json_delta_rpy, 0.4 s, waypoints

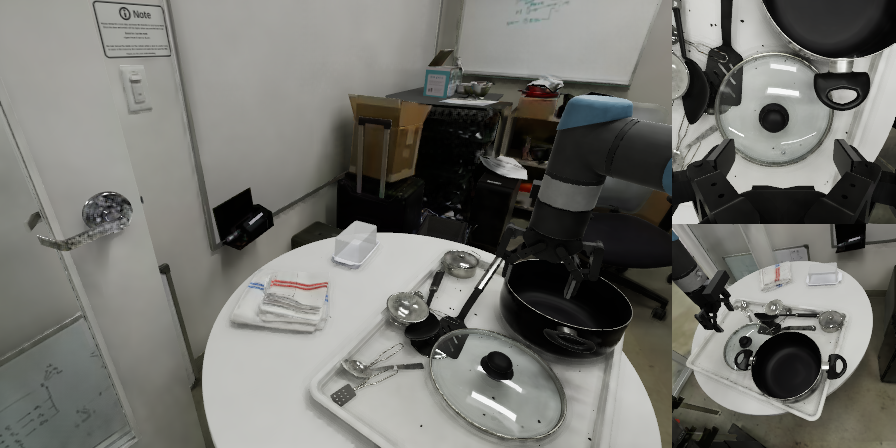R 533 -1 228, -1 0 -100, -96 -29 0, 85. Camera 432 600 604, 61 -64 -47, -71 -70 2

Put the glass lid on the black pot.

{"arm": {"position": {"x": 13.0, "y": 31.8, "z": -125.8}, "rotation": {"roll": -0.2, "pitch": -0.3, "yaw": -10.4}}}
